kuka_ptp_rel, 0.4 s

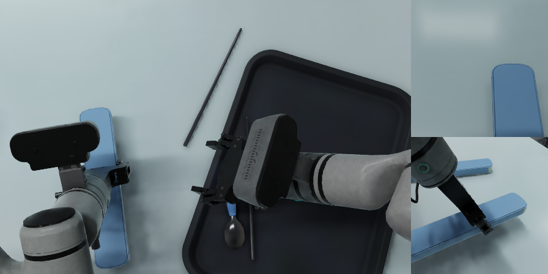R joints 20 111 -109 -119 -133 -79 162, 291 7 118, 27 62 -74, 92 -39 0, 64. L joints -42 -88 142 122 149 91 -271, 316 172 60, 42 3 -91, 6 -100 0, 50. Camera 155 27 826, 25 -3 -97, -10 -99 0

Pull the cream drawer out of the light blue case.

R: PTP_REL {A1 1.74, A2 0.45, A3 -5.13, A4 4.11, A5 -2.19, A6 5.82, A7 0.96}
L: PTP_REL {A1 5.72, A2 13.21, A3 0.45, A4 0.79, A5 -4.11, A6 -19.61, A7 19.25}
L: GRIP(7.8)
